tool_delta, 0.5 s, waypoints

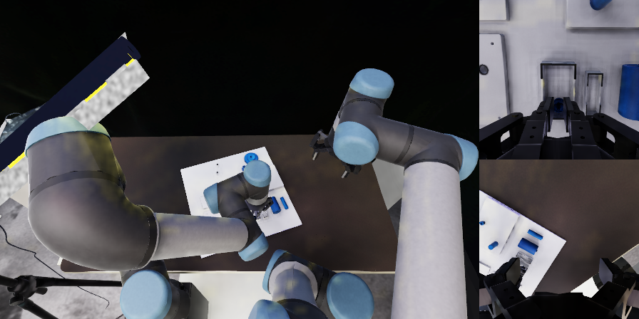R 251 625 414, -3 100 -1, 76 1 -66, 85. L 43 891 380, 0 100 1, 95 0 31, 13. Camera 934, -1 82 57, 100 1 0

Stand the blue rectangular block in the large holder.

R500500500 L499500488500500500497
